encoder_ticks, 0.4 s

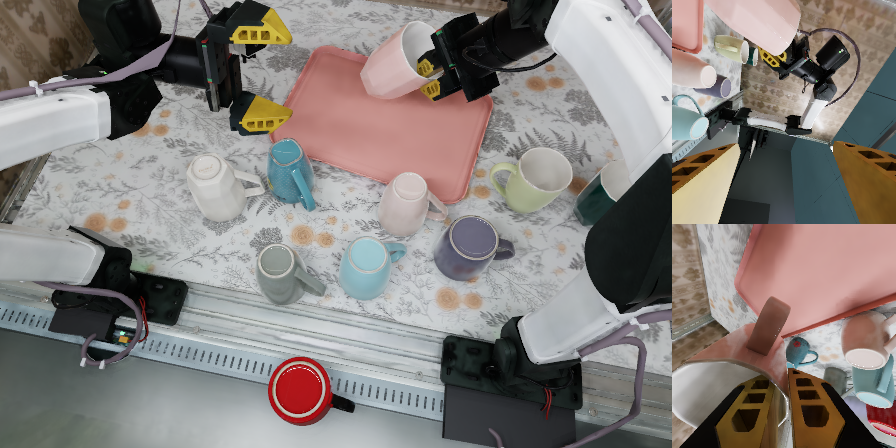R joints 18 95 90 -62 -26 71, 335 -105 214, 17 53 -83, -67 -55 -49, 5. L joints -19 71 38 33 75 -107, 236 70 289, -1 -100 -1, 31 -1 95, 91. Camera -119 -67 701, 40 8 -91, 20 -98 0
2248,3133,3071,1348,1747,2857,5,1835,2859,2484,2423,2897,829,91

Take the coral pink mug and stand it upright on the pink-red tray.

2313,3313,3305,1106,1940,2985,0,1841,2837,2459,2460,2892,811,91
